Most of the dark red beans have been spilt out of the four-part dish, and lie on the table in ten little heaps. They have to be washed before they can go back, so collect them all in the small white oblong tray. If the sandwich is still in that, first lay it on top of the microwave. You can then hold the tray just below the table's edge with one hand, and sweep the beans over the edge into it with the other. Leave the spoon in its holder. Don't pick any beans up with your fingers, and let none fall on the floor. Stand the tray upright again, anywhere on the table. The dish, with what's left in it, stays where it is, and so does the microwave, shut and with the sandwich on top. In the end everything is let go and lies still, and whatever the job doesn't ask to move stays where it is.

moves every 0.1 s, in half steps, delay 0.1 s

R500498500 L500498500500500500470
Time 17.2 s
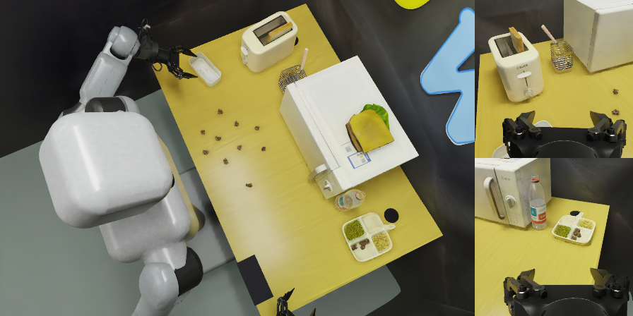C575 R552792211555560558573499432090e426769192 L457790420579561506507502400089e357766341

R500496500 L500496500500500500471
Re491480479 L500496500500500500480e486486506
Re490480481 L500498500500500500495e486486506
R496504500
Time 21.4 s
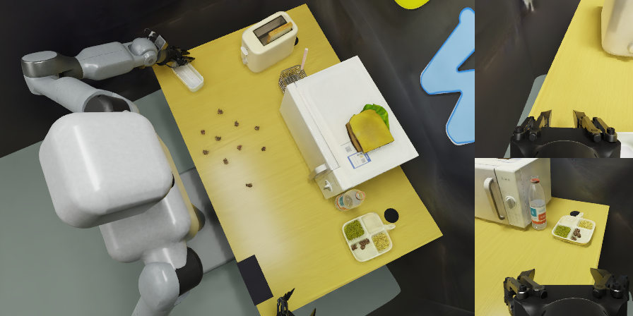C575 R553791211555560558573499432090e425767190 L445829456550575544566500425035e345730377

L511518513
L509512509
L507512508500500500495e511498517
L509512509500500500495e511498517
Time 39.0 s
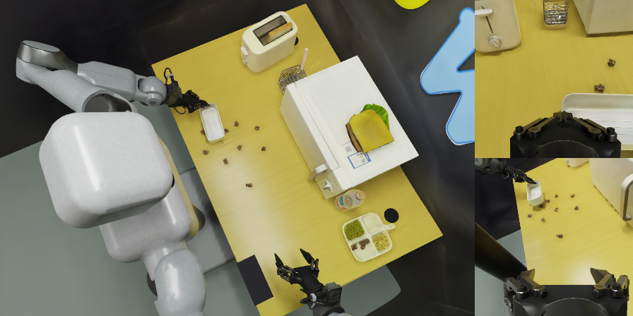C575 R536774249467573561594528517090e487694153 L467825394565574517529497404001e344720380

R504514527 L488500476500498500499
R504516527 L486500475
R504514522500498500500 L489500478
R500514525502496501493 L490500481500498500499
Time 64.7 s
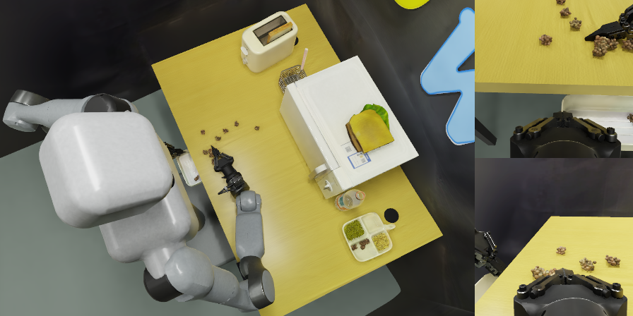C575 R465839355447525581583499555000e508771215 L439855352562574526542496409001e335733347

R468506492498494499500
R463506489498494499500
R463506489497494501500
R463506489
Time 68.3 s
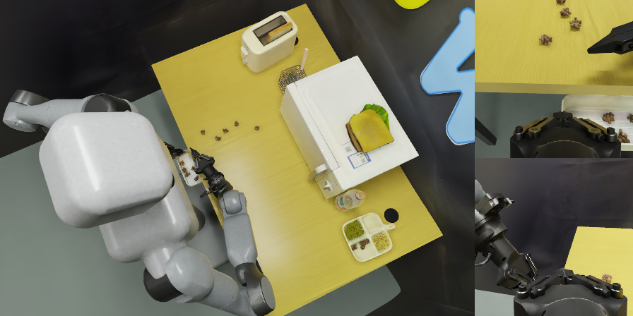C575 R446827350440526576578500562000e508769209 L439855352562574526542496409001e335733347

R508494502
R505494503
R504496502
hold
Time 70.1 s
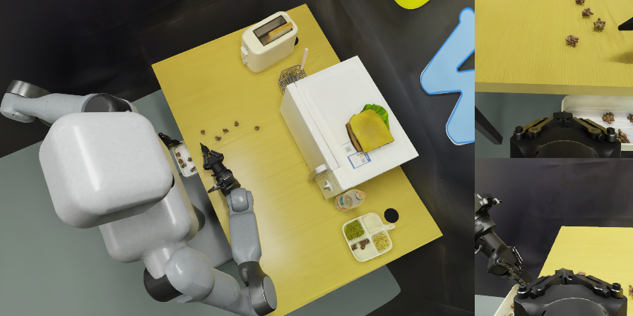C575 R457827355445526580582500557000e509769210 L434855362562574525542495409001e334728353

R527502517502508501500 L488502523
R528504515501508498500 L488500523
R521504511 L491500518
R521504511500504500500 L492502516
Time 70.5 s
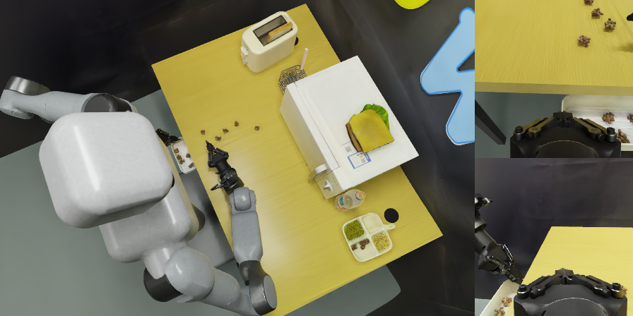C575 R462827358449526582585500553000e509769211 L432855367562574525542495409001e334726355

R527504514500506500500 L493502514
R527502517500508500500 L492500516
R527502517500508500500 L492500516
R528504515500506500500 L492500516
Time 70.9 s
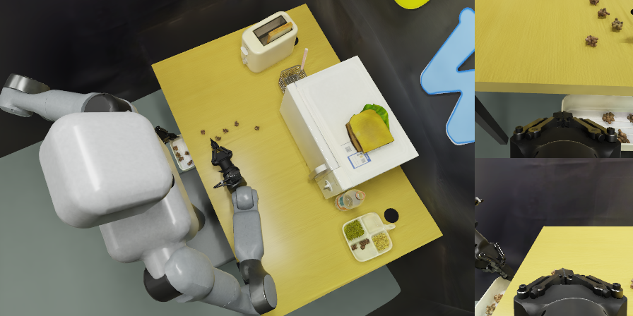C575 R467828360453526584587500549000e509769212 L430855370562574525542495409001e334725356

R528504515500506500500 L492500516
R528502515500506500500 L492502516
R524502515500506500500 L493502514
R526504516500506500500 L495500509
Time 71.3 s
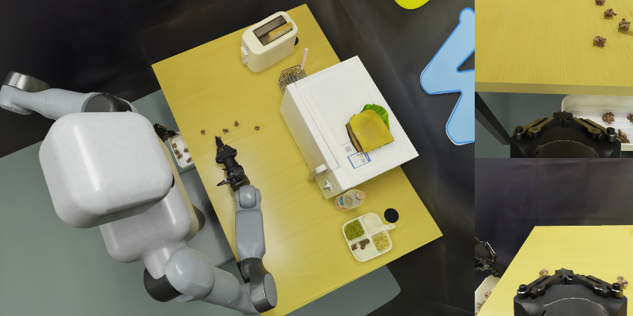C575 R473828363456526586589500545000e509770213 L429855373562574525542495409001e334724357

R527504517500506500500
R530504516500508500500
R528502515500508500500
R527504514500506500500e508498511
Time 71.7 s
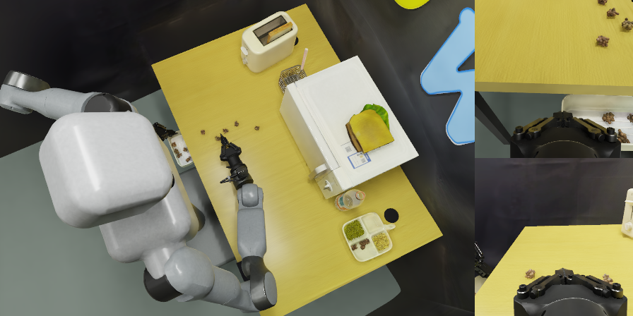C575 R478829366460526588591500542000e509770215 L428855374562574525542495409001e334724358

R528504515500506500500e508498511
R527504514501506498500
R522504514501506498500
R524502515500506500500
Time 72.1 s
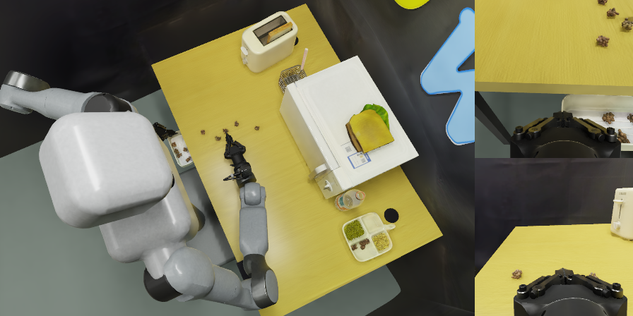C575 R483829368464526589593500538000e510770216 L428855374562574525542495409001e334724358

R527502517500506500500
R530502516500508500500
R528504515500508500500
R527504514500506500500
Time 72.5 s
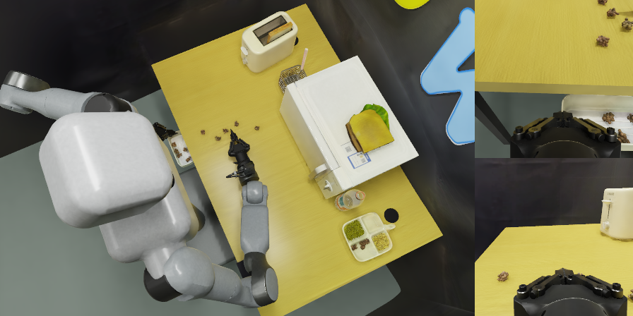C575 R488829371468526591594500533000e510771218 L428855374562574525542495409001e334724358

R527504514500506500500
R529502518500506500500
R526502516500506500500
R526502516500506500500
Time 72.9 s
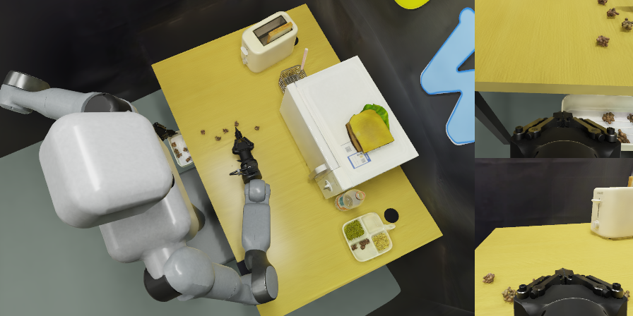C575 R493830374471526592596500530000e510771220 L428855374562574525542495409001e334724358

R527504514500506500500
R528504515500508500500
R528504515500508500500
R526504516500506500500
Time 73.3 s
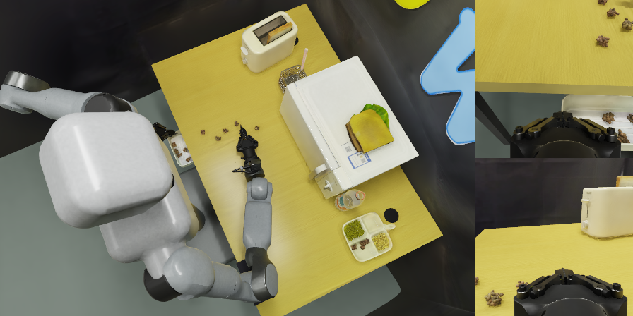C575 R499830376476526594597500525000e510771222 L428855374562574525542495409001e334724358

R528504515500506500500
R530502516500508500500
R527502514500506500500
R524502515500506500500
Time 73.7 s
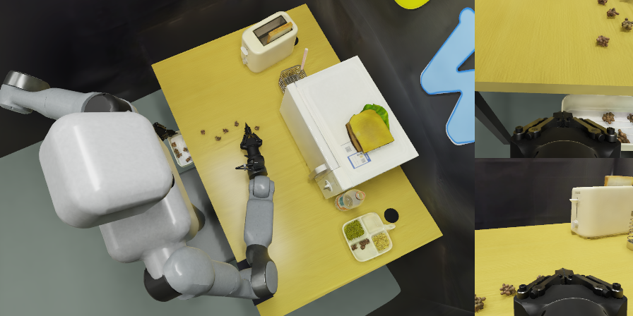C575 R505831379480526595598500520000e510772224 L428855374562574525542495409001e334724358

R528502515500506500500
R526504516500506500500
R528504515501508498500
R527502517500508500500
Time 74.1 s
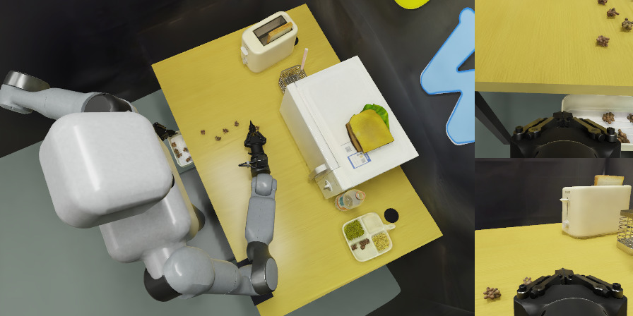C575 R510831382484526595599500517000e510772226 L428855374562574525542495409001e334724358

R526502516500506500500e508496515
R528502515500506500500e509496516
R523504512498504499500
R522504514500506500500
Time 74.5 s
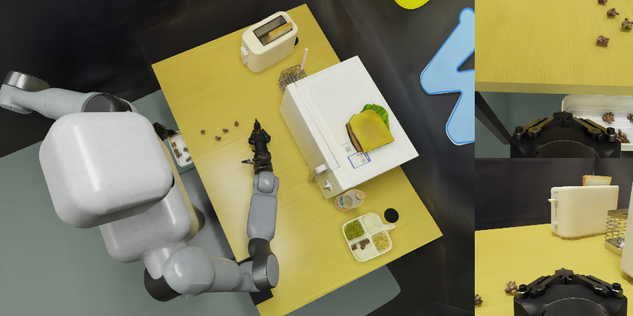C575 R516832385488526596599500512000e511772229 L428855374562574525542495409001e334724358

R526504516500506500500
R526504516500506500500
R528500515501508498500
R528502515500508500500
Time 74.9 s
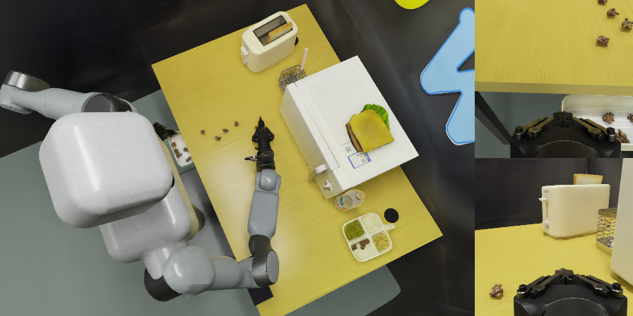C575 R521832387493526596600500507000e511772232 L428855374562574525542495409001e334724358

R526502516500506500500
R527502517500506500500
R524502515500506500500
R522508514
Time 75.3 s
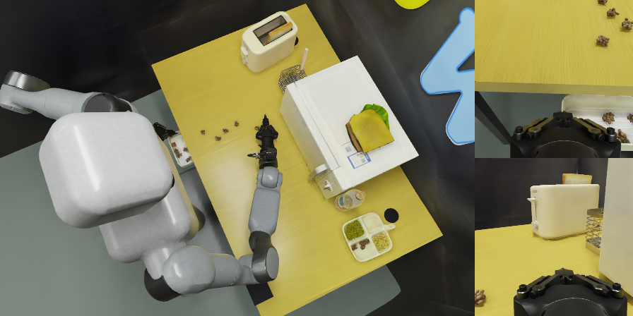C575 R525833390496526596600500504000e511772235 L428855374562574525542495409001e334724358

R522516514
R522518514500502500500
R519518515
R502520508500498500500
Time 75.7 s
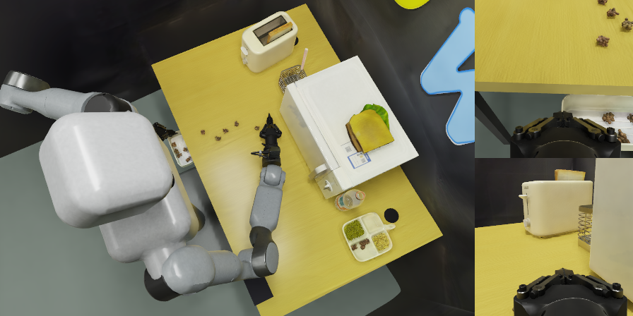C575 R530836392498526596600500502000e510773239 L428855374562574525542495409001e334724358

R490522502500494500500
R483526498500492500500e506494519
R477518497500490500500e510492512
R471510496499488497500
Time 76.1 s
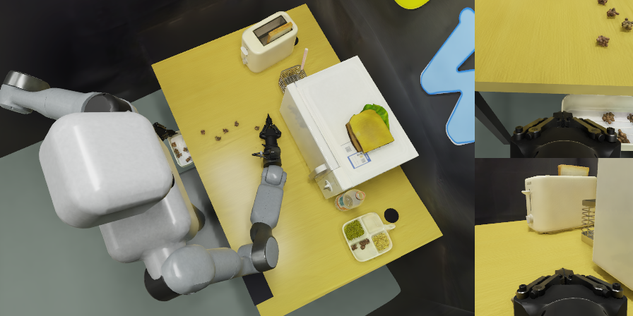C575 R528839392494525597600501506000e511772242 L428855374562574525542495409001e334724358

R469506495498488499500
R468506492498486499500
R479506493498490499500
R480506494500492500500
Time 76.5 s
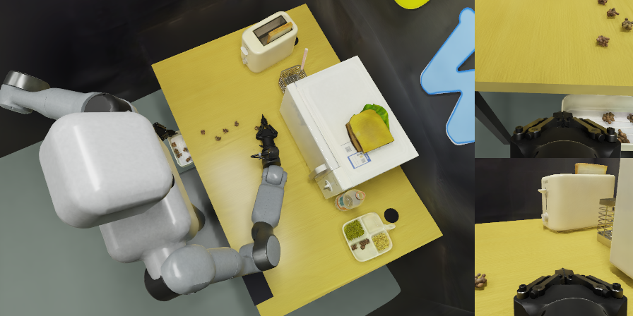C575 R522839392485526595599500516000e512771243 L428855374562574525542495409001e334724358

R472506492500490500500
R471506491498488499500
R468506492498488499500
R474506493498490499500
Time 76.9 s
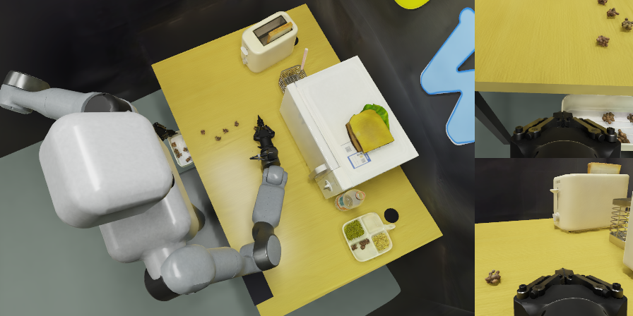C575 R516839390478526594597500523000e512771243 L428855374562574525542495409001e334724358

R472506492500490500500
R469506490500490500500
R470506493499490497500
R465506493499490497500e510492503
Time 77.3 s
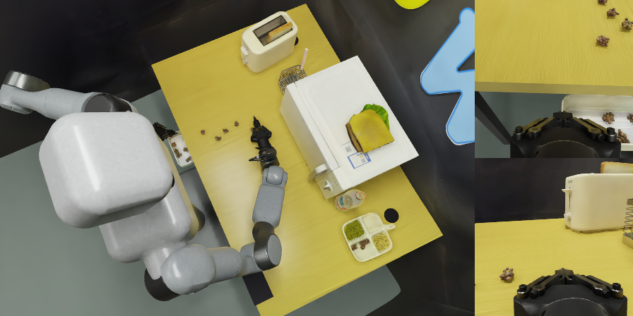C575 R512839389473525593596500528000e513770243 L428855374562574525542495409001e334724358

R471506491498492499500
R473506490498492499500
R471506491498490499500
R466506491500490500500
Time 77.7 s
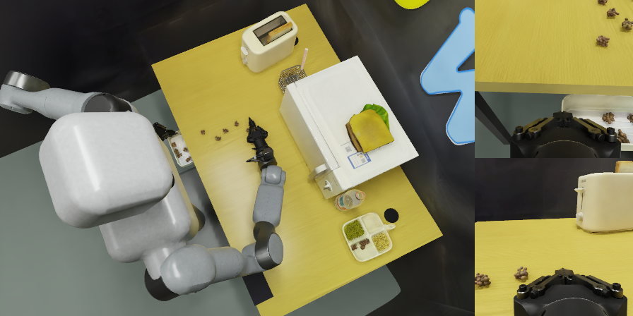C575 R506839388467526591594500535000e514769243 L428855374562574525542495409001e334724358

R466506491500490500500
R470506493498492499500
R470506493498492499500
R468506492500492500500
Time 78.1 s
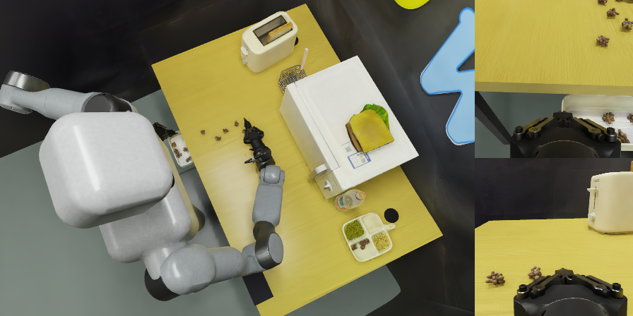C575 R501839387462525589592500539000e514769244 L428855374562574525542495409001e334724358

R468506492500492500500
R464506492498490499500
R466506491498492499500
R468506492498492499500
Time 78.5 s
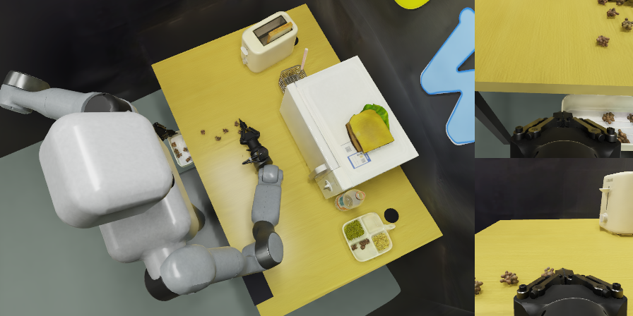C575 R496839386457525587590500544000e514769244 L428855374562574525542495409001e334724358

R468506492500492500500
R466506491500492500500
R464506492498492499500
R466506491497492501500
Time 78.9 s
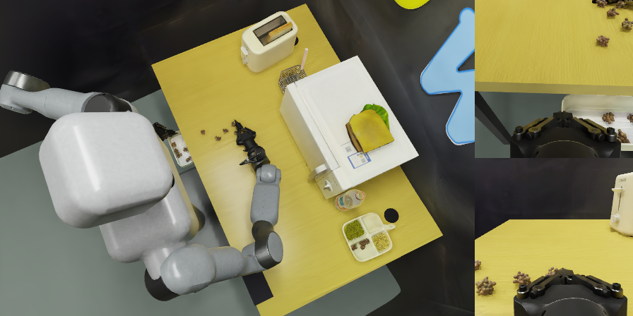C575 R490839385453526584587499549000e514770244 L428855374562574525542495409001e334724358

R468506492499494502500
R468506492500496500500
R462506491500494500500
R463506489498494499500
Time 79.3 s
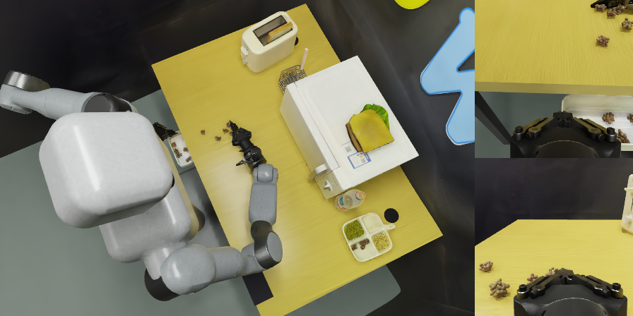C575 R485839384450525583586500551000e514770244 L428855374562574525542495409001e334724358

R471506491498494499500
R469506490
R469506490
R464506490500496500500
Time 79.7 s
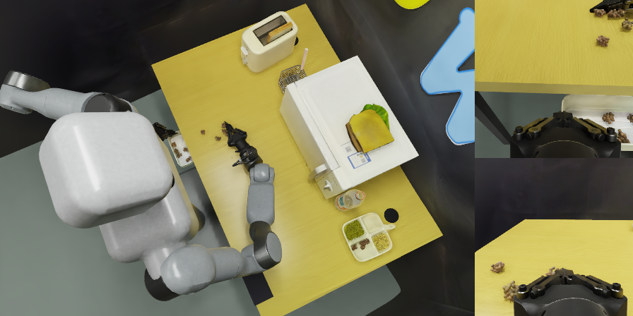C575 R480839383448526582584500554000e513770243 L428855374562574525542495409001e334724358

R465506488
R471506491
R469506490497496501500
R469506490
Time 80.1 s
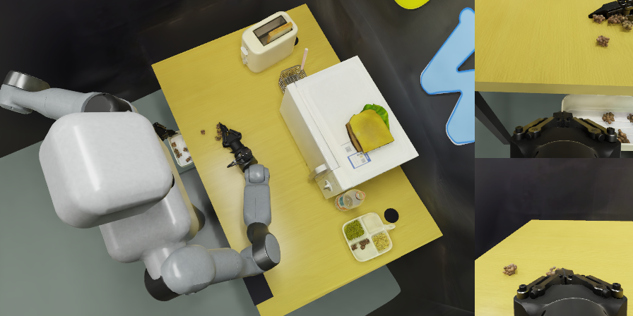C575 R474839382447525581583500555000e512771242 L428855374562574525542495409001e334724358

R467506489
R464506490
R471506491
R470506489
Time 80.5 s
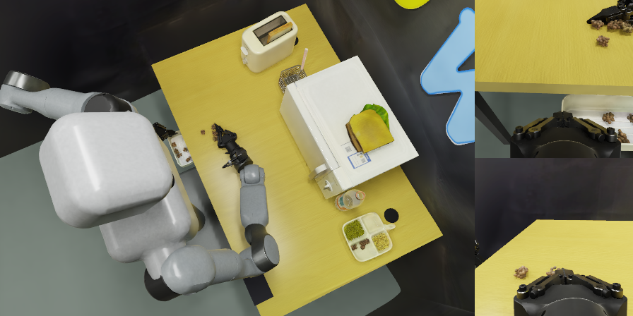C575 R468839381446526580583500556000e512772240 L428855374562574525542495409001e334724358

R470506489
R465506488
R464506490
R471506491
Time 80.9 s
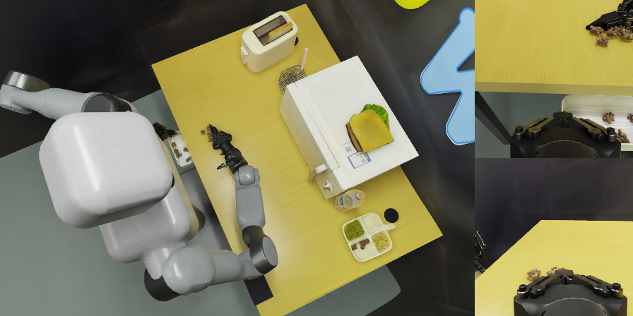C575 R463839380446526580583500556000e511772239 L428855374562574525542495409001e334724358

R472506490500496500500
R472506490
R465506488
R463506489498496499500
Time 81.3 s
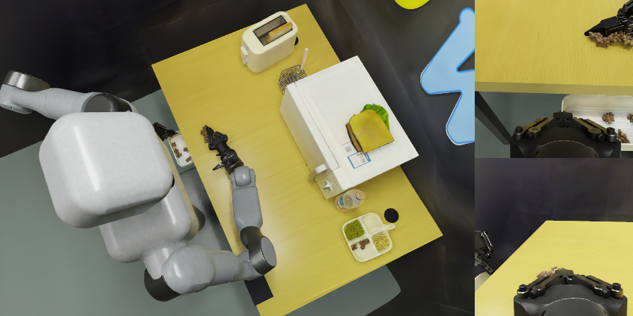C575 R458839378445525580582500557000e510773239 L428855374562574525542495409001e334724358

R475506491e501500503
R477506492
R472506490500496500500
R464506488
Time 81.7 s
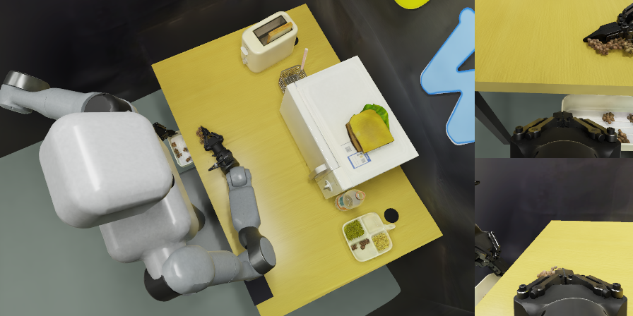C575 R454839377444526579581500558000e509773238 L428855374562574525542495409001e334724358

R467506489
R464506488497496501500
R465506486
R466506487500496500500
